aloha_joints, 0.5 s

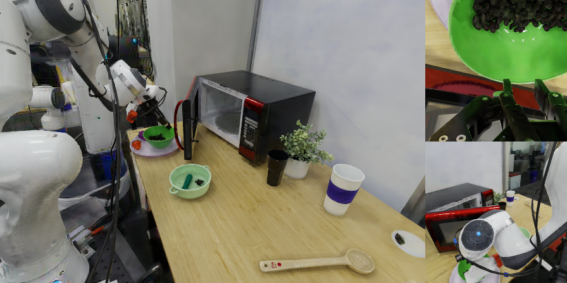R joints 61 33 -23 -108 -37 148 95, 567 391 109, 49 -21 -85, 38 92 -1, 32. Camera 56 -472 596, 59 63 -50, 74 -68 1
[1.070, 0.583, -0.397, -1.878, -0.649, 2.582, 1.650, 0.36]

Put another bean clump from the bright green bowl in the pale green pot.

[1.307, 0.826, -0.631, -1.845, -0.950, 2.662, 2.106, 0.36]
